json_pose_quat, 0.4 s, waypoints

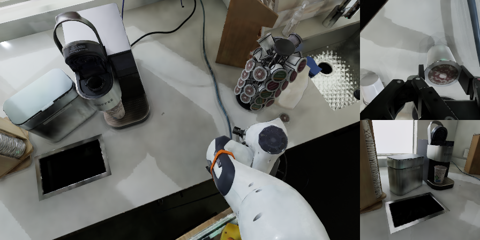R 314 -402 63, 21 -27 -94, 78 62 0, 49. Camera 226 -51 860, 32 -17 -93, -47 -88 0
{"arm": {"position": [0.314, -0.402, 0.063], "rotation": [0.156, 0.427, 0.887, -0.077], "gripper": 0.049}}

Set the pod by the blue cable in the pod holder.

{"arm": {"position": [0.393, -0.297, 0.177], "rotation": [0.163, 0.309, 0.935, -0.055], "gripper": 0.010}}
